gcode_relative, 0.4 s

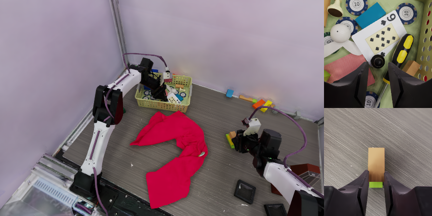R 447 -186 58, 68 48 -55, 57 -82 0, 23. L 564 224 45, 31 -73 -61, -91 -41 4, 32. Camera -12 -10 803, 53 23 -82, 40 -92 0

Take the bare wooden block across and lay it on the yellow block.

T1 G91 G1 X0.5 Y-0.2 Z0.1 A0.0 B0.0 C0.0 S12.7
T2 G91 G1 X0.3 Y-0.8 Z-2.1 A0.0 B0.0 C0.0 S31.1
